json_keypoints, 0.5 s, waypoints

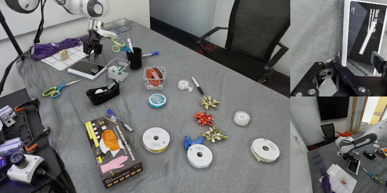R 547 268 42, -46 -22 -86, -77 -38 51, 62. Camera 265 -721 615, 40 62 -67, 81 -58 -6
{"arm": {"points": [602.7, 294.2, 144.8, 579.1, 283.6, 20.6, 515.7, 252.3, 62.6]}}

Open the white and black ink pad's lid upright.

{"arm": {"points": [593.0, 288.5, 130.2, 570.8, 278.1, 5.8, 507.0, 246.8, 46.8]}}
